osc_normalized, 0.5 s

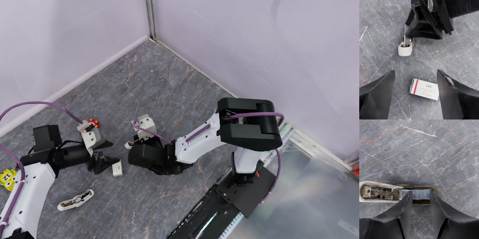R 324 -159 38, 84 -27 -46, -30 -95 0, 25. L 344 -46 105, -28 -87 -41, -95 31 0, 58. Camera -1 8 805, 34 -36 -87, -72 -70 1

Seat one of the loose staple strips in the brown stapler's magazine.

[0.000, 0.004, 0.056, 0.006, 0.000, 0.004, 0.26, 0.000, 0.000, 0.000, 0.000, 0.000, 0.000, -0.37]
